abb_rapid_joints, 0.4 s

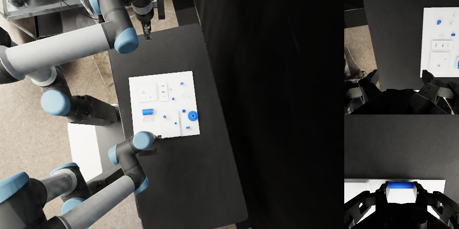R joints -166 -78 132 -144 -90 112, 372 -23 35, 0 0 -100, -99 14 0, 46. L joints -172 -84 92 -98 -90 16, 510 454 301, 0 0 -100, -15 -99 0, 85. Camera 500 -19 1081, 2 9 -100, 97 -25 0
T_ROB_R: MoveAbsJ [-166.2,-78.2,132.2,-143.7,-90.2,111.6], vmax, fine, tool0;
T_ROB_R: g_MoveTo 45.7;
T_ROB_L: MoveAbsJ [-172.3,-83.7,92.2,-98.2,-89.9,16.5], vmax, fine, tool0;
T_ROB_L: g_MoveTo 85.0;

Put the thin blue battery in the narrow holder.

T_ROB_R: MoveAbsJ [-166.1,-81.2,131.0,-139.5,-90.2,111.6], vmax, fine, tool0;
T_ROB_R: g_MoveTo 5.7;
